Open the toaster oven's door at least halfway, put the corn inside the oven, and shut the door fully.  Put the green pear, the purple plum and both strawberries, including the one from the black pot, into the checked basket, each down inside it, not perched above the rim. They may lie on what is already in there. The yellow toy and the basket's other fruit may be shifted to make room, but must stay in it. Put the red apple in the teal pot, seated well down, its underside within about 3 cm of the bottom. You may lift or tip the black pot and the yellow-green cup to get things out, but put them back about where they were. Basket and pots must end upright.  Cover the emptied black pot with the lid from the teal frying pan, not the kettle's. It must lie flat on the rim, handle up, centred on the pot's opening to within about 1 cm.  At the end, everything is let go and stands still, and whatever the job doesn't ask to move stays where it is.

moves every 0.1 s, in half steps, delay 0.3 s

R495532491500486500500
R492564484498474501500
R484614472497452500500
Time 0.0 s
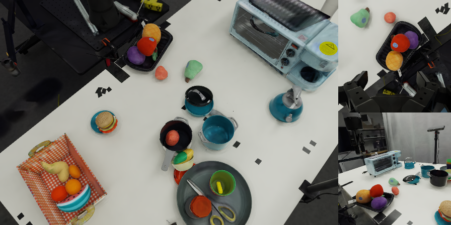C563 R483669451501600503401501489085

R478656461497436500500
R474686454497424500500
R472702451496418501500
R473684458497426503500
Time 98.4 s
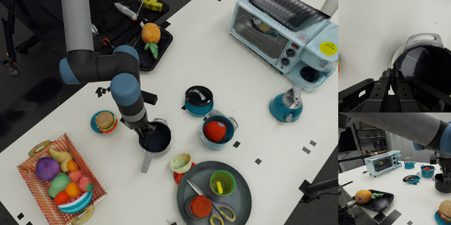C563 R476728343506600498592493462006

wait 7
R506480501
R513462503
R540460508500510500494
R566460510497518500494
R591468513497524500494
R608476514497528500494
R597488513497524500494
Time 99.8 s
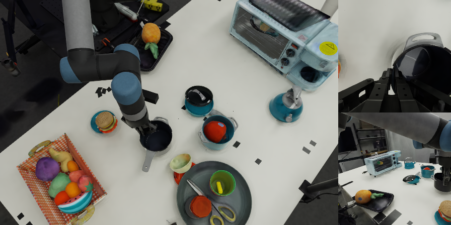C563 R479725344506600499592494461006

R581502510497520500494
R555518506498514501494
R534530500498508501494
R519526497
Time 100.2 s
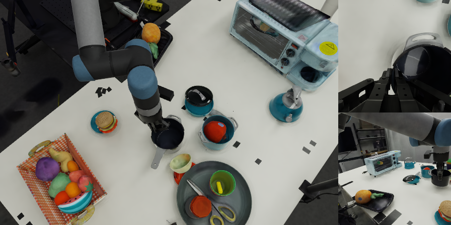C563 R490723346506600497587493451006

R510518497
R505510496
R502504499
hold
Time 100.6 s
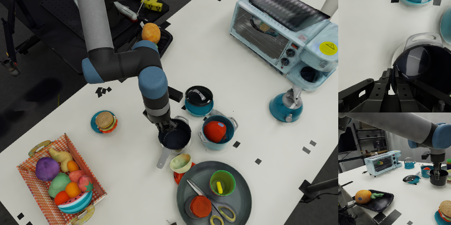C563 R494726346506600497585494448006

hold
hold
hold
R500498500500500500524
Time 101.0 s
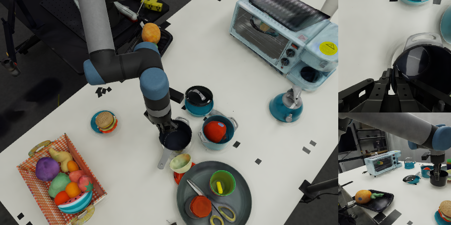C563 R495727346506600497585493448006

R500498500500500500524
R500498500500500500524
R500498500500500500524
R500498500500500500515
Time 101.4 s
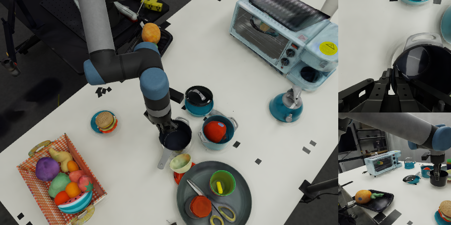C563 R495727346505600497585494448006

hold
hold
hold
hold
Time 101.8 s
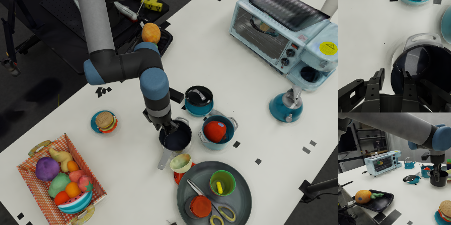C563 R495727346505600497585494448030

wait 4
R501468502
R503440503
R518428522498486501500
R532424538495472504500
R559444574492446509500
R582466601489424515500
R599486626487408519500
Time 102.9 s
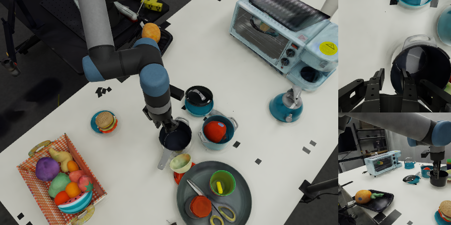C563 R496721347505600497587494450030

R609500641485398520500
R616506648485392520500
R617508653485390520500
R618510654484390521500
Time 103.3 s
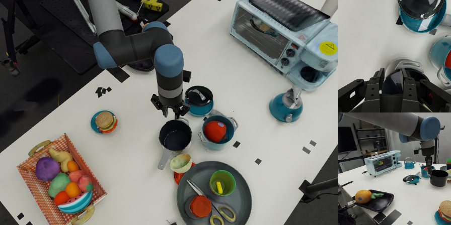C563 R506717359501600493598498480030

R618510654484390521500
R605510636487404519500
R590508618487416516500
R562506584492442512500
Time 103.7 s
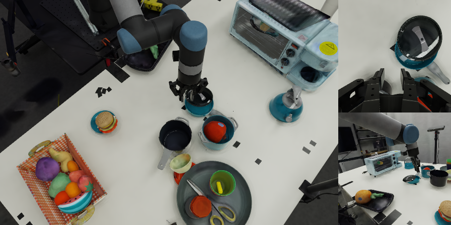C563 R520717377498599486597506525030

R539506553495462507500
R520504530498480504500
R508504516500490503500
R504504507
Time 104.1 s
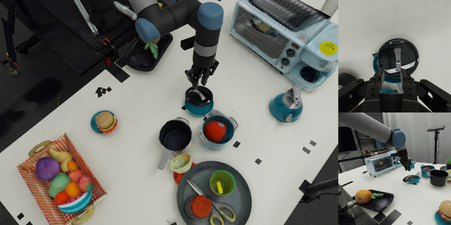C563 R530718390497598480583514554030

R501502504
R500502503
hold
hold
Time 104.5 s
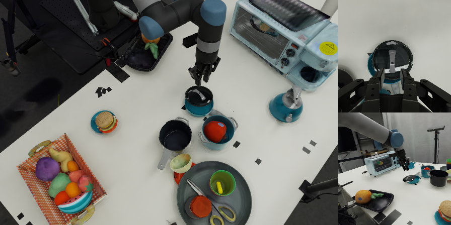C563 R532718391497598480581514557030

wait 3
R495530494497500497500
R491558492496500495500
R490572488495498494500
R491582486496498495500
R493578485
R496574485
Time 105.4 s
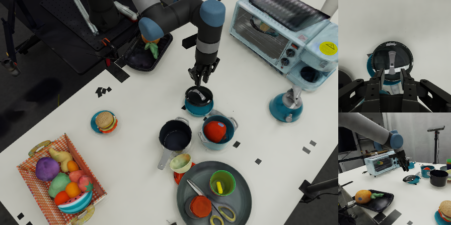C563 R531721391497598479580515558030

R498556488
R498540491
R499526496
R500516497
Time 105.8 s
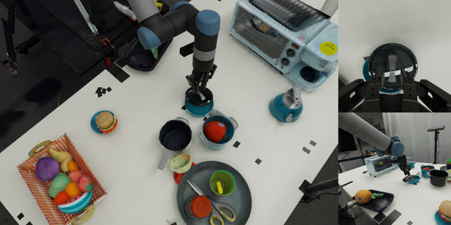C563 R530730390499597477580514558030

R500510497502500499470
R499508498502500499470
R499506498502500499470
R499504498
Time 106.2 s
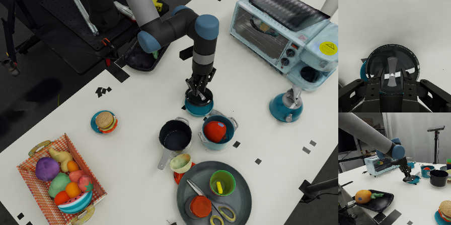C563 R530733389499597477580514558030

R500502500500500500483
R500502500500500500488
R500502500500500500488
R498502501500500500488
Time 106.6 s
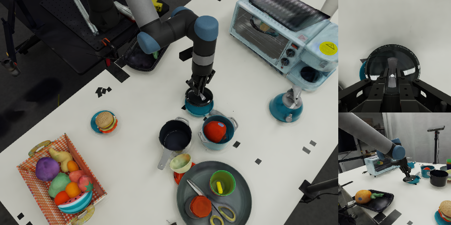C563 R530733389500597478580513558012

hold
hold
hold
hold
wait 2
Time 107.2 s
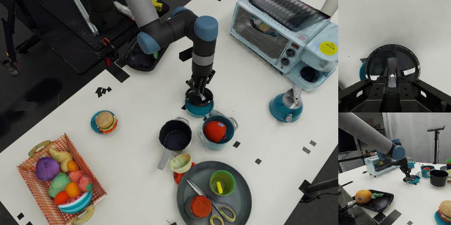C563 R530733389500597477580513558012

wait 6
R499478508
R499454511
R497426503
R495402491
R491380461
R483366433
R476380403507500496490
R470396379516500494490
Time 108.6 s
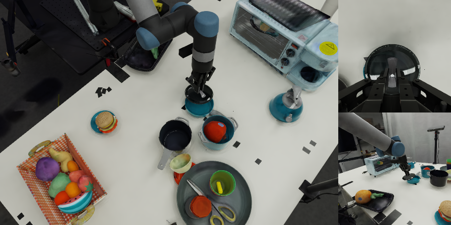C563 R530727389500598478580513558012

R466426365525500492490
R462452355531500490490
R458472350535500489490
R457482348537500488490
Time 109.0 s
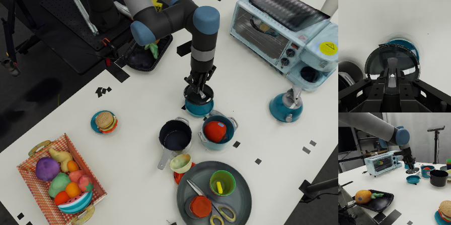C563 R527713377501598483580510559012

R460488364532498489490
R466492380529498491490
R475494417520498493490
R484494446513500497490
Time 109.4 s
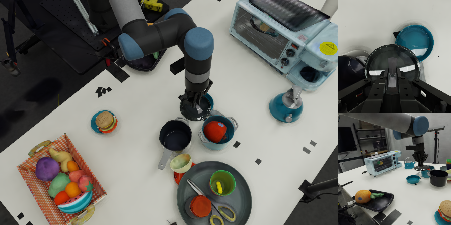C563 R523711361505600495581499559012

R491494471506500498490
R496494485
R499494493
R500494497
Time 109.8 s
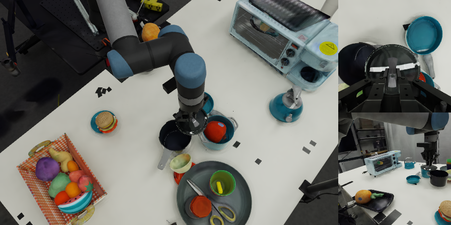C563 R519710350508600505580491559012

R502494499
R500496500
hold
hold
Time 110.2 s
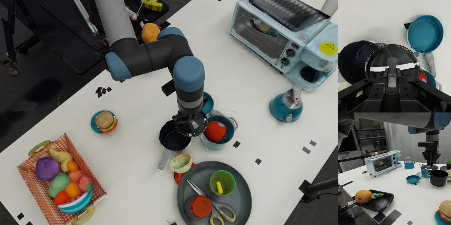C563 R519710348508599506580490559012

hold
R481502487
R460504474
R439506457
R421508446
R425514448
R433518454
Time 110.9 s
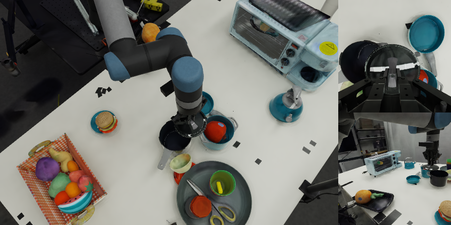C563 R516710347508599506580490559012

R451526466
R465532477
R480536485
R488540492
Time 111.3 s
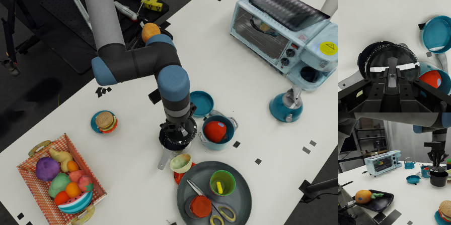C563 R508711341508599506580490559012

R493534495
R496526498
R497518500
R497514500
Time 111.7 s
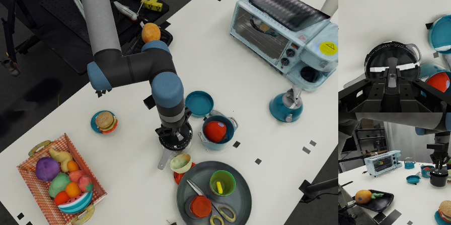C563 R506715339508599505580490559012

R497510500
R497508500
R498506501
hold
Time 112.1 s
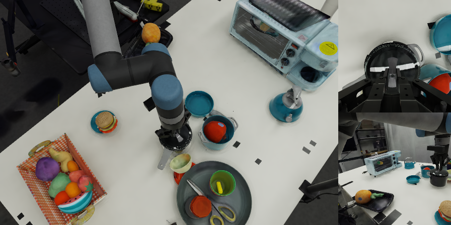C563 R505716339508599505580490559012

hold
hold
hold
hold
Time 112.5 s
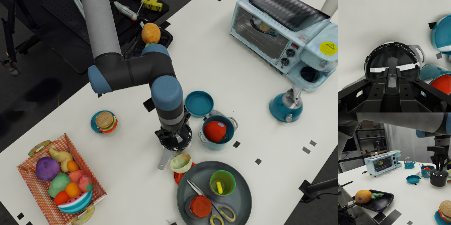C563 R505717339508600505580490559012

R500498500501500502522
R500498500501500502522
R500498500500500500522
R500498500500500500522
R501498502500500500515
hold
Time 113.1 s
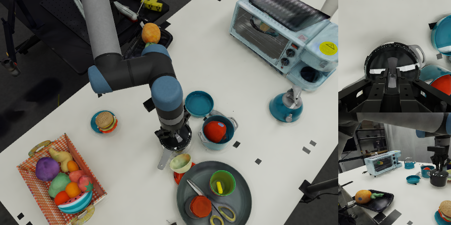C563 R505717339508600506580490559020

hold
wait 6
R500474500500500500513
R500448500500500500513
R500418500500500500531
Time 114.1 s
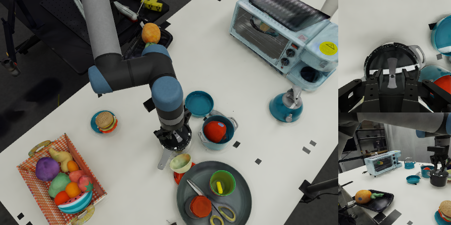C563 R505717339508600506580490559034

R500392497499500498531
R500390497499500498530
R500394497499500498528
R500420497499500498516
